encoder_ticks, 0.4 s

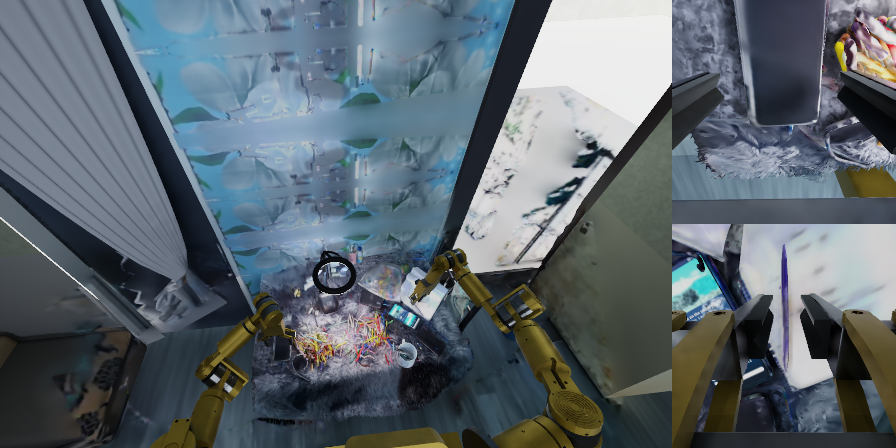R joints -25 61 47 -44 49 87 -3, 620 -334 46, 14 6 -99, 37 -93 0, 23. L joints 28 73 -40 -76 -53 111 -56, 476 314 61, 0 1 -100, -4 -100 -1, 88. Camera -58 78 1318, 70 -4 -71, -9 -99 -3
1765,2745,2588,1547,2608,3042,2018,23,2367,2880,1592,1186,1443,3311,1413,88

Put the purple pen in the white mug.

1745,2752,2589,1565,2604,3013,2008,24,2367,2880,1592,1186,1443,3311,1413,87
